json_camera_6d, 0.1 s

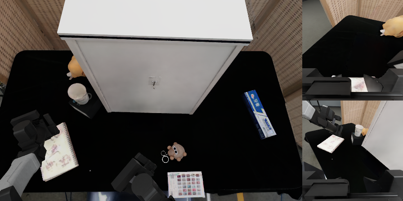R -63 241 705, -56 -35 75, 65 -74 14, 74. L -473 130 888, -34 -41 85, 90 -39 18, 73. Camera 906, 3 -36 -93
{"right": {"position": [-0.063, 0.241, 0.705], "rotation": [-0.506, -0.570, -0.647, 0.654, -0.743, 0.143], "gripper": 0.074}, "left": {"position": [-0.473, 0.130, 0.888], "rotation": [-0.258, -0.827, -0.499, 0.904, -0.388, 0.177], "gripper": 0.073}}

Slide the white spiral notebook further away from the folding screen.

{"right": {"position": [-0.063, 0.241, 0.705], "rotation": [-0.507, -0.570, -0.646, 0.653, -0.744, 0.144], "gripper": 0.074}, "left": {"position": [-0.466, 0.134, 0.879], "rotation": [-0.279, -0.870, -0.406, 0.912, -0.373, 0.172], "gripper": 0.074}}
